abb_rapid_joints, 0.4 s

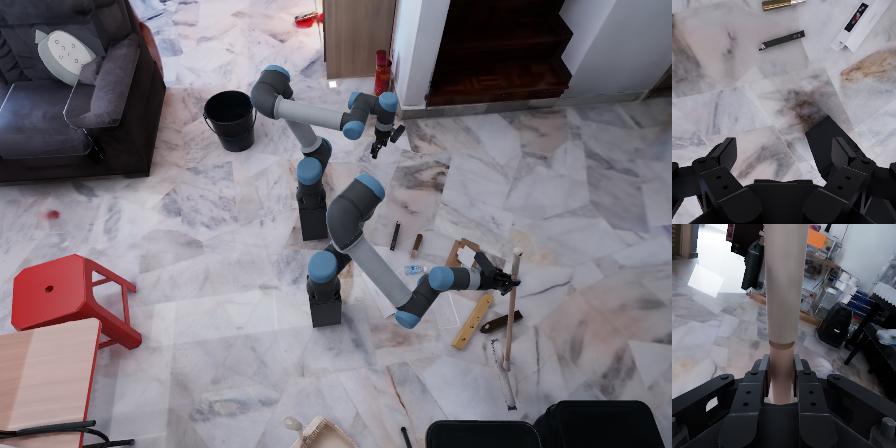R joints -228 -81 114 -191 -47 -38, 627 -487 707, 96 -3 -28, 7 -93 36, 18. L joints -204 -116 117 -89 -91 17, 325 247 602, -4 0 -100, -65 -76 3, 85. Camera -50 -978 1971, 8 53 -84, 99 -14 0
T_ROB_R: MoveAbsJ [-227.6,-81.2,114.2,-190.8,-46.7,-37.5], vmax, fine, tool0;
T_ROB_R: g_MoveTo 18.1;
T_ROB_L: MoveAbsJ [-204.0,-116.0,117.0,-89.0,-91.0,16.5], vmax, fine, tool0;
T_ROB_L: g_MoveTo 85.0;

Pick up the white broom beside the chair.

T_ROB_R: MoveAbsJ [-218.3,-79.5,103.3,-181.9,-54.4,-29.9], vmax, fine, tool0;
T_ROB_R: g_MoveTo 0.0;
